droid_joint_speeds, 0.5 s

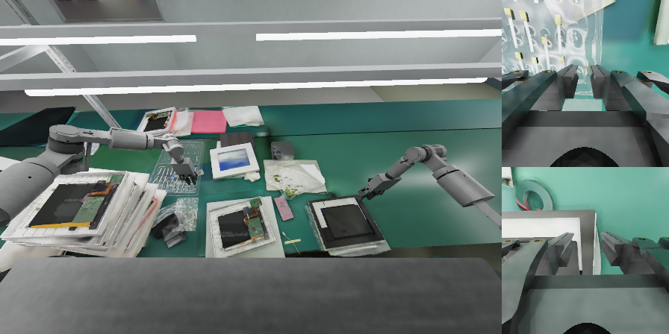R joints 109 -42 -98 -70 57 89 0, 515 -610 88, -1 1 -100, 13 -99 -1, 40. L joints 22 60 15 -64 -89 52 -55, 634 360 58, 0 0 -100, 3 -100 0, 18. Torso joints 15. Base. Camera 106 -1 889, 61 1 -79, 0 -100 -1

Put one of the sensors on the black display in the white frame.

[0.00, 0.00, 0.00, 0.00, 0.00, 0.00, 0.00, 0.43, 0.00, -0.02, 0.01, -0.11, 0.07, -0.01, -0.22, 0.73, 0.000, 0.000, 0.000, 0.000]
